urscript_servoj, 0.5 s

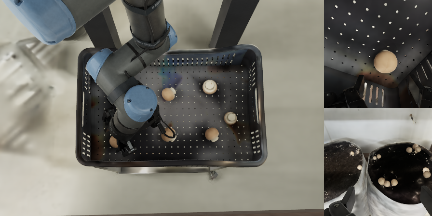R joints -56 -35 -134 -48 64 18, 377 -306 1372, 84 4 -54, 3 -100 -1, 88. L joints 129 -144 -122 -8 69 -81, -498 154 718, -18 32 -93, -86 -50 -1, 64. Camera -626 -3 1892, 19 1 -98, -1 -100 -1
servoj([-0.9762, -0.6117, -2.3370, -0.8347, 1.1165, 0.3197]) # right
rq_move(0) # right
servoj([2.2497, -2.5191, -2.1256, -0.1392, 1.2055, -1.4207]) # left
rq_move(70) # left

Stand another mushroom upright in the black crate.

servoj([2.4589, -2.5087, -2.2217, -0.0051, 1.4725, -1.3787]) # left
